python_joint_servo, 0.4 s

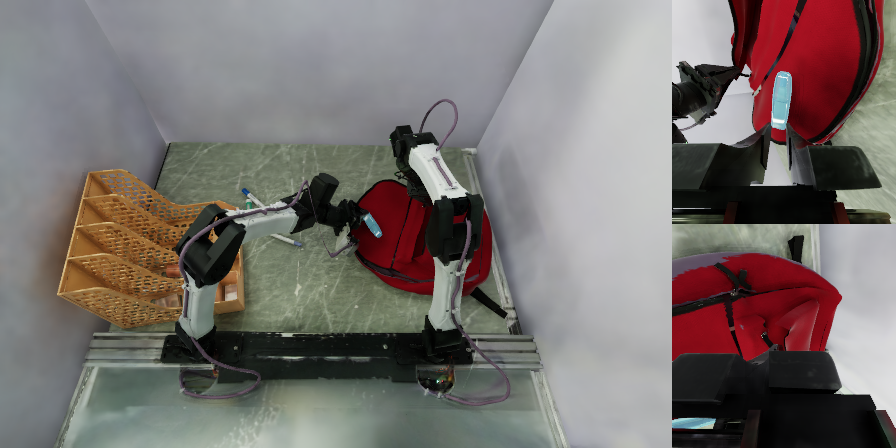R joints 11 122 111 -75 35 22, 400 -317 140, 15 -56 -82, -27 -82 51, 0. L joints -44 116 77 0 36 100, 354 -121 120, 6 -87 -49, -30 45 -84, 23. Camera -185 -18 960, 52 -2 -85, 0 -100 3
right.servo_j([0.183, 2.124, 1.934, -1.316, 0.609, 0.388])
right.gripper.move(0.000)
left.servo_j([-0.767, 2.019, 1.343, 0.005, 0.631, 1.745])
left.gripper.move(0.023)

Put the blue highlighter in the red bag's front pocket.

right.servo_j([0.189, 2.120, 1.927, -1.307, 0.597, 0.380])
left.servo_j([-0.771, 2.006, 1.370, 0.011, 0.644, 1.731])
left.gripper.move(0.000)
